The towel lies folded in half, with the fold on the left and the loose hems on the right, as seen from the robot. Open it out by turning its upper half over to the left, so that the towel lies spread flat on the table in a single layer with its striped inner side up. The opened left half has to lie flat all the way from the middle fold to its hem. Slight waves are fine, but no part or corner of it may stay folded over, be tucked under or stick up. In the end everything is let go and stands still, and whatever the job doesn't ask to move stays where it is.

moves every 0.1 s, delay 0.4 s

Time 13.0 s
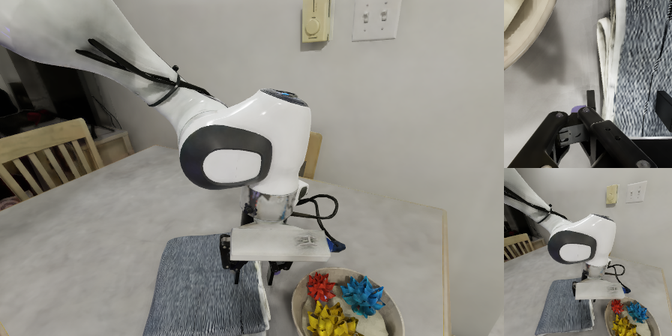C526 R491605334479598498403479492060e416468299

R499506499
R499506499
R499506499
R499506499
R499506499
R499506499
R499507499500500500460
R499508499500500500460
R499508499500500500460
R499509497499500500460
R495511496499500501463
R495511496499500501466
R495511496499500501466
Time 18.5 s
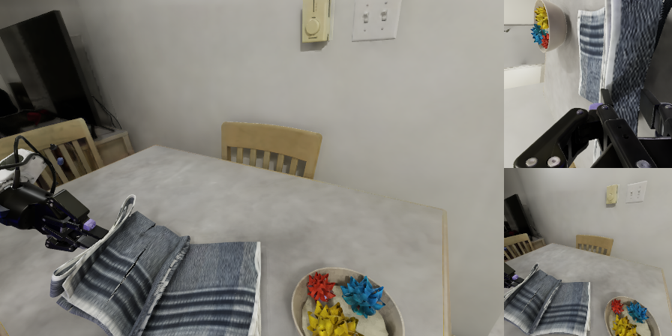C526 R423579339585551485449586507033e363441290

R491506509501501490490
R492501508501501492490
R493497507502501493490
R495494506502502493490
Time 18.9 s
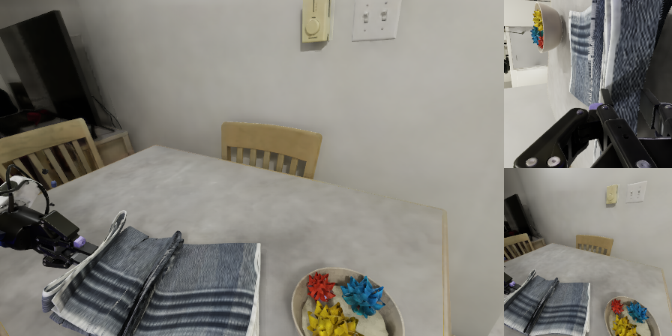C526 R414589340588543483457590505033e353450304

R496493505502502493490
R497493504502502493490
R497493504502501493490
R497493503502501493490
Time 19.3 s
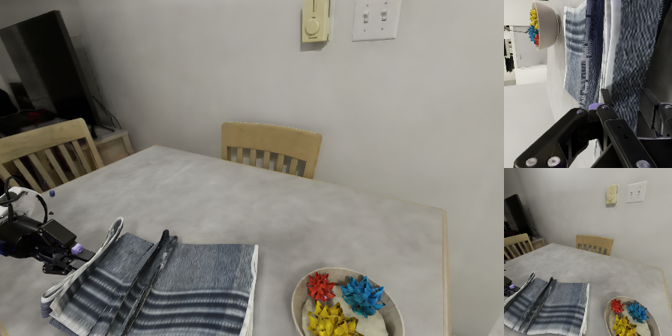C526 R410594342590541483459591505033e348455310

R498491503502501494490
R500489503502501494490
R502487503502501494490
R504487503502501494490
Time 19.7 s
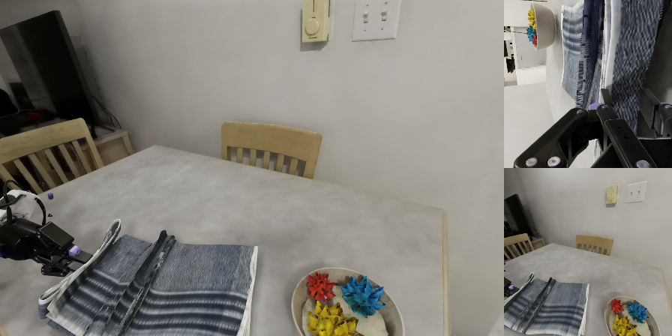C526 R408596342590540482460591505033e347457311

R504486502502502494490
R504486502502502494490
R503489502501501495490
R502493502501500497490
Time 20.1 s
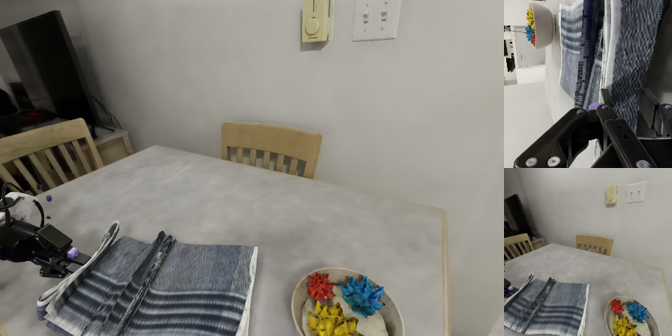C526 R407597342590540483460591505033e346458312

R501496501
R501498500
hold
hold
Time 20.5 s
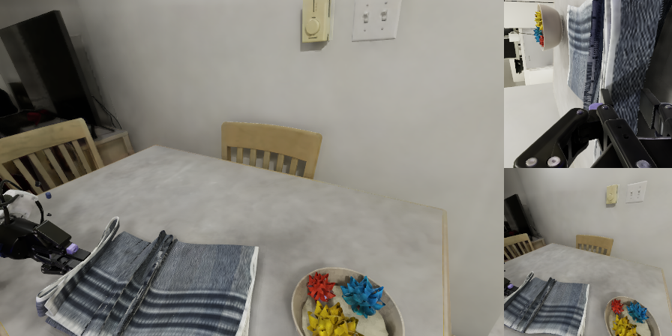C526 R407594343591537482464593506033e345458312

hold
R501500500500500500540
R501500500500500500540
R501500500500500500540
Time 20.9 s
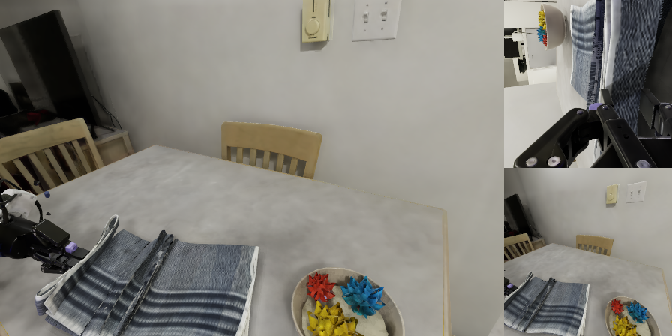C526 R407594343592536482465593507033e345458312

R500500500500500500540
R500500500500500500538
R500500500500500500527
R500500500500500500518
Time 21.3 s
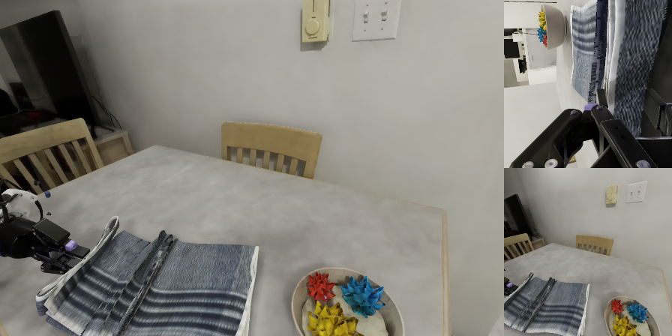C526 R408593343592536482465593507046e345458312

R500500500500500500508
hold
hold
hold
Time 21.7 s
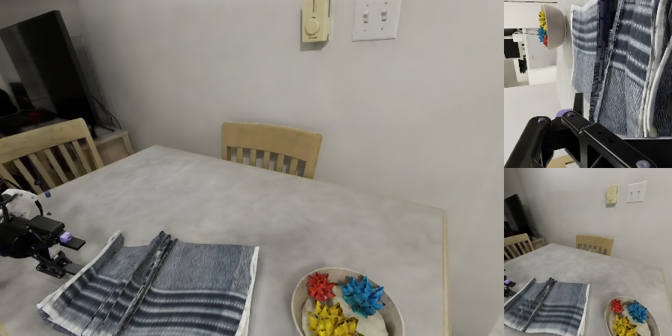C526 R408593343592535482465593507085e345458312

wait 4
R492495501501499505500
R484489503502499510500
R484480503503499518500
R487473500503499525500
R505470493503500528500
R523470487504500529500
R523478486503500523500
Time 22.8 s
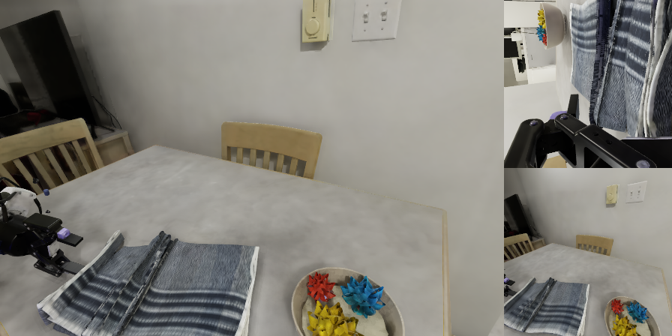C526 R406592345591539483462592508089e348455308

R528488485503498521500
R530497487503497520500
R530502489503496518500
R535503489503497519500
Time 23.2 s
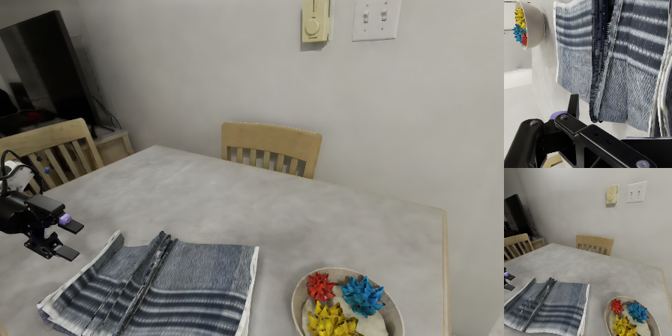C526 R408585345581556483445583512089e356445297

R538503490504497519500
R539503491504496519500
R540504491505496519500
R539506491505496520500
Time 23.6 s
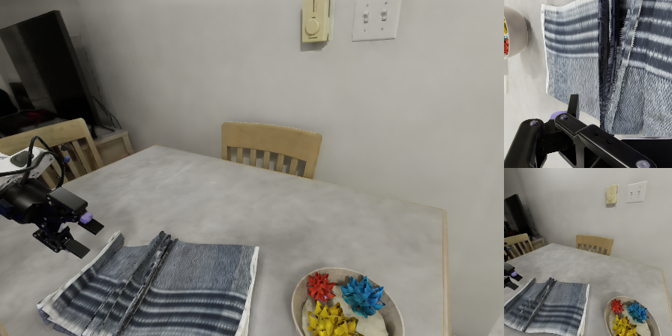C526 R419584342570570484432572514089e367440286

R534507493504496517500
R534510495504497517500
R534514498504497518500
R529521501504497515500
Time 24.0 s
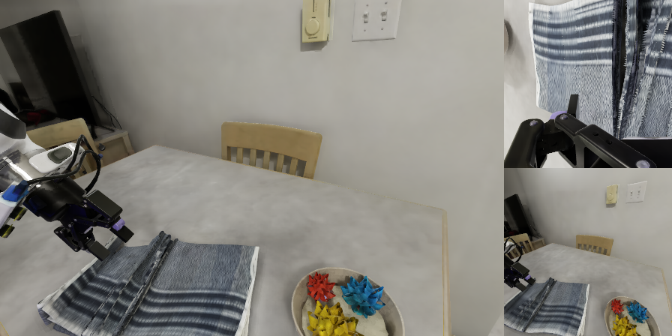C526 R434586338554583487419556517089e375439282

R527526502503497511500
R513530504502497507500
R501532506501497504500
R492532509501497502500
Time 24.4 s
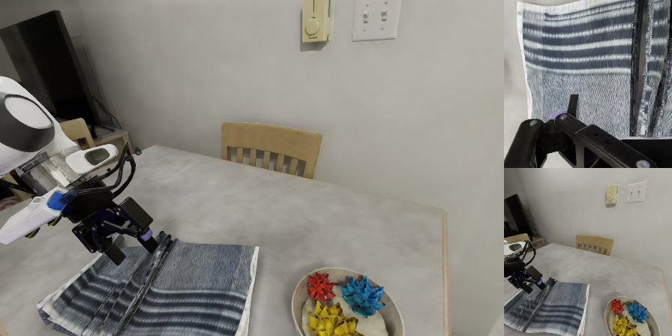C526 R443588335539592491410540519089e379440283

R489531509
R491526509
R493523508
R495511507
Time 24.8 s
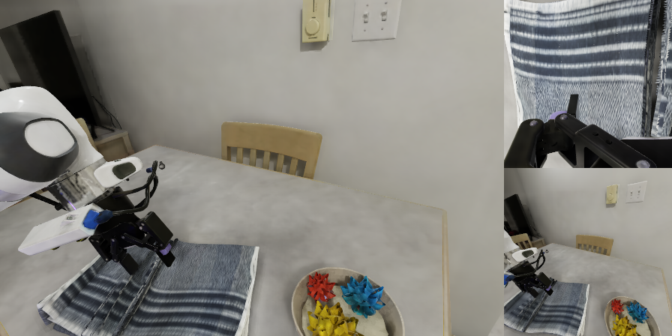C526 R446595334534594492408535518089e382443290

R495500507
R489492508
R483487508
R470485508
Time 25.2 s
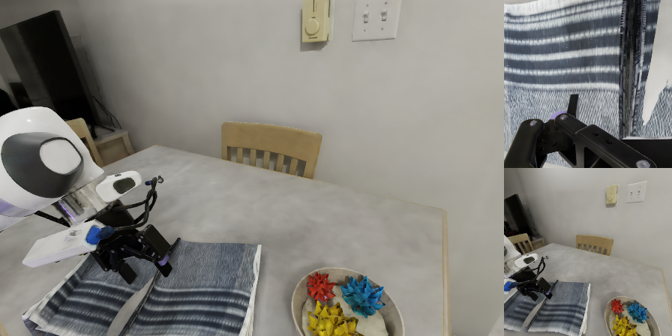C526 R443602335533594492408534518089e381446297

R459484506
R464486503
R460488503
R458490502
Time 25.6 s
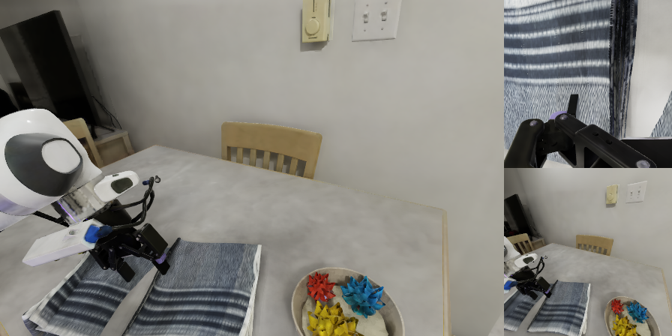C526 R439602338534594493408534517089e380446297

R463491501
R460493502
R457494503
R467494502
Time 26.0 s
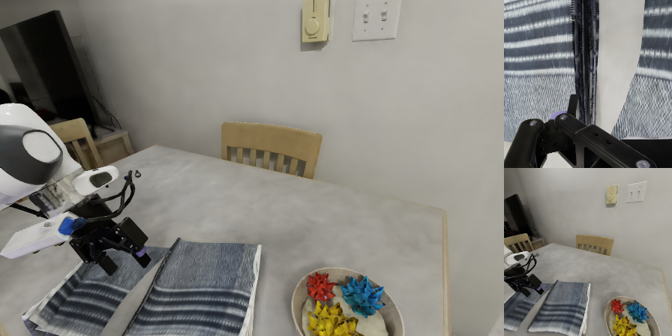C526 R430600340534594493408534517089e377444294

R468497502
R470499501
R474504500
R477507500
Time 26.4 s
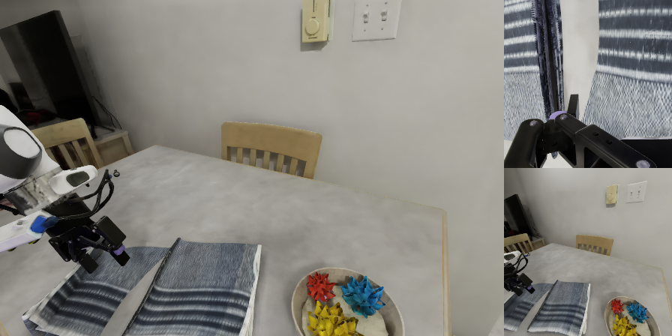C526 R417600342533594493407534517089e373443292

R484509499
R490512499
R494512499
R496511501
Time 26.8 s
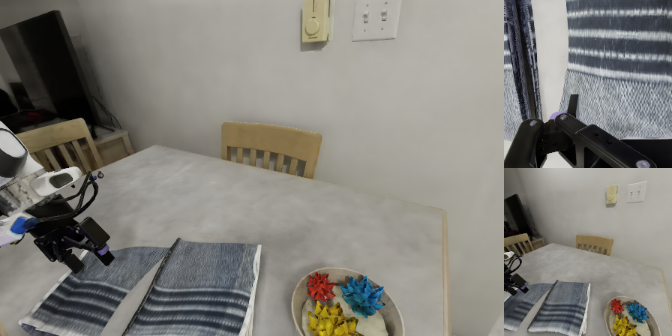C526 R410601343533594494407534517089e371442292

R497509503
R498508505
R498506506
R497504506
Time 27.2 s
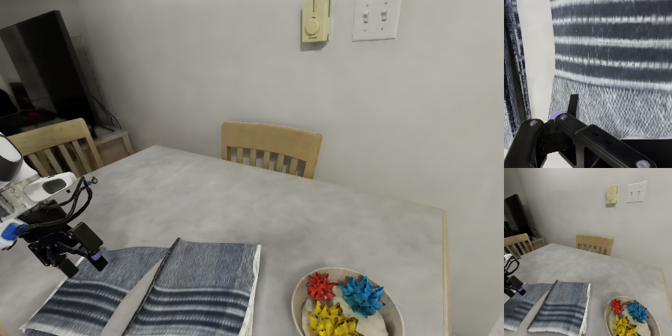C526 R407603342534594492408535518089e370443295

R497496505
R497487505
R497471505
R497456504
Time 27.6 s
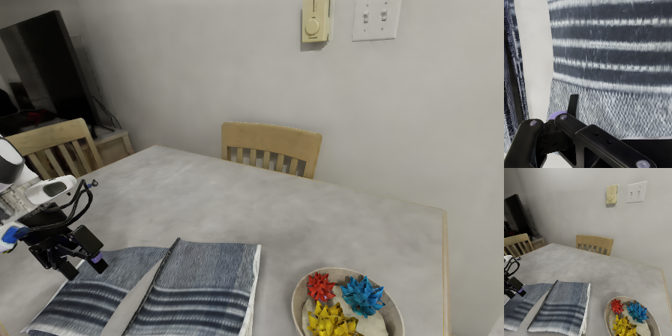C526 R407604342534594492408535517089e370444295

R497441502
R496431498
R496423494
R497419491501498503500
R496440490501498503500
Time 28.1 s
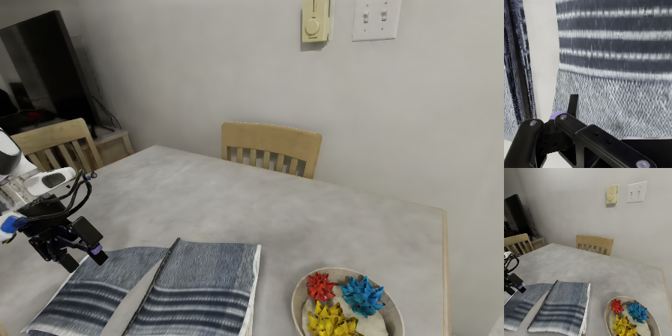C526 R408597345535593492408536518089e371441287

R495462490501498503500
R495483490
R496495491
R498498493
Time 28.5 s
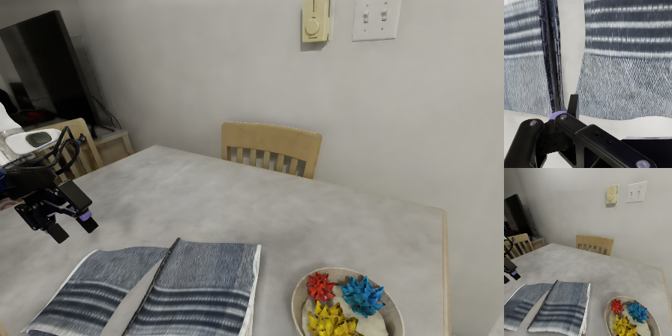C526 R408579346535593492409536518089e373436270

R499498495
R500497497
R500497498
R500497499
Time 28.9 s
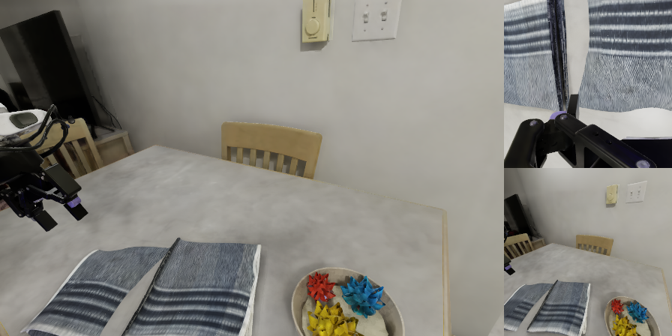C526 R407573344534594493408534518089e375435259

R500498499
hold
hold
hold
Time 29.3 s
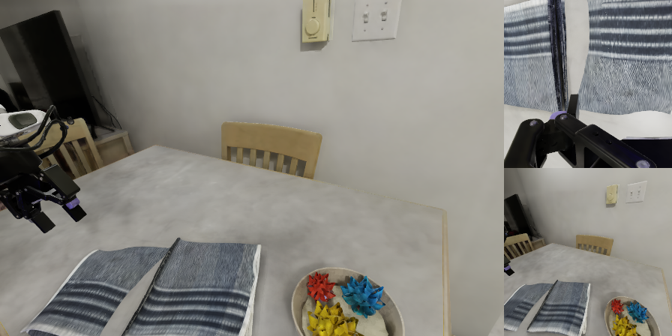C526 R407572343533594493407534517089e375435258

hold
hold
hold
hold
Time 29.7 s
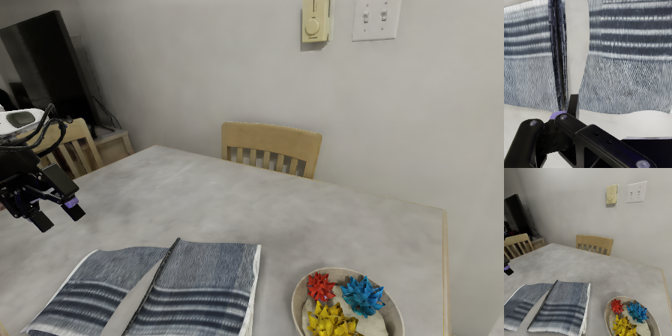C526 R407572343533594493407534517089e375435257

hold
hold
hold
hold
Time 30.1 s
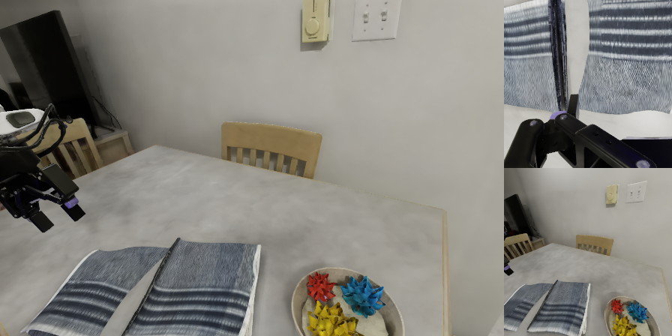C526 R407572343533594493407534517089e375435257

hold
hold
hold
hold
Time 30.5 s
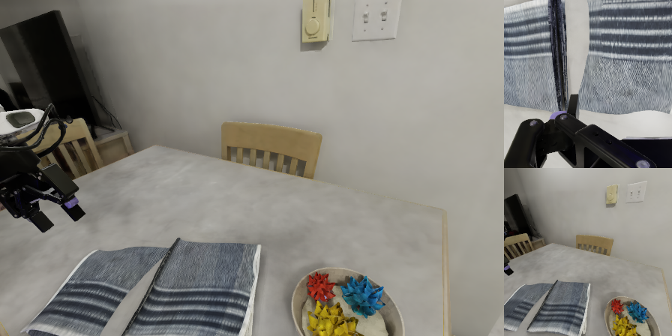C526 R407572343533594493407534517089e375435257

done
